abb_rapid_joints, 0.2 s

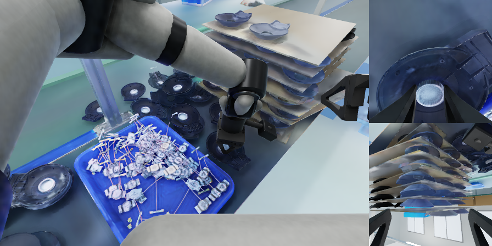R joints 51 72 126 -142 7 -67 -67, 324 -243 262, 77 4 -63, -3 100 4, 89. L joints -93 9 -95 -98 50 53 -33, 387 -64 37, 1 0 -100, -98 20 -1, 31. Torso joints 480. Base. Camera 64 60 466, 70 -1 -72, 0 -100 0
T_ROB_R: MoveAbsJ [51.1,72.1,125.5,-142.1,6.7,-66.7,-67.2], vmax, fine, tool0;
T_ROB_R: g_MoveTo 89.1;
T_ROB_L: MoveAbsJ [-93.3,8.8,-94.9,-97.5,50.2,53.4,-33.0], vmax, fine, tool0;
T_ROB_L: g_MoveTo 30.9;
Set_torso [480.0];
Set_base [0.0,0.0,0.0];

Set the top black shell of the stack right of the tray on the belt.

T_ROB_L: MoveAbsJ [-99.1,13.1,-93.2,-102.8,51.6,53.6,-36.5], vmax, fine, tool0;
T_ROB_L: g_MoveTo 24.3;
Set_base [0.1,-0.1,0.0];
